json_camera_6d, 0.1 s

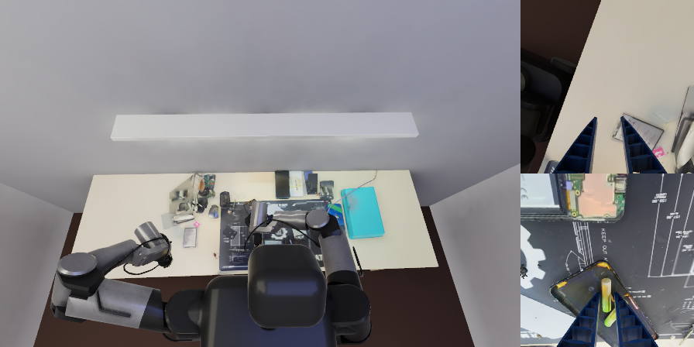R -13 246 1267, -1 25 97, -100 -1 -1, 16. L -409 360 1089, -17 48 86, -45 -81 37, 26. Camera 1272, 2 -42 -91
{"right": {"position": [-0.013, 0.246, 1.267], "rotation": [-0.007, 0.967, -0.254, -1.000, -0.011, -0.011], "gripper": 0.016}, "left": {"position": [-0.409, 0.360, 1.089], "rotation": [-0.877, 0.326, -0.353, -0.450, -0.813, 0.370], "gripper": 0.026}}

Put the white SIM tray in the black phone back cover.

{"right": {"position": [-0.011, 0.248, 1.268], "rotation": [-0.010, 0.967, -0.256, -1.000, -0.012, -0.008], "gripper": 0.016}, "left": {"position": [-0.409, 0.360, 1.089], "rotation": [-0.877, 0.325, -0.352, -0.450, -0.813, 0.370], "gripper": 0.026}}
